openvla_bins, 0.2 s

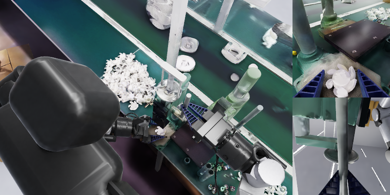R 120 25 714, -67 -64 38, -73 65 -20, 14. L 75 156 1073, 96 11 25, 2 88 -47, 59. Camera 1062, 0 -47 -88

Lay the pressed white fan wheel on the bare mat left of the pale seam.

128 128 128 128 128 128 0 128 128 127 128 128 128 131
